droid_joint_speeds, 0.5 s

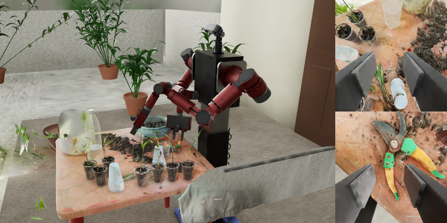R joints 146 -121 4 61 47 -85 -141, 283 51 58, 12 16 -98, 77 -63 0, 42. L joints -136 -98 131 -79 -17 89 -18, 598 199 219, 44 -23 -87, -46 -89 0, 39. Camera 945 1678 879, -32 -88 -34, -94 34 0

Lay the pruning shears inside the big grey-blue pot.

[-0.09, -0.03, -0.12, -0.21, -0.01, 0.18, -0.05, 0.48, 0.00, 0.00, 0.00, 0.00, 0.00, 0.00, 0.00, 0.53]
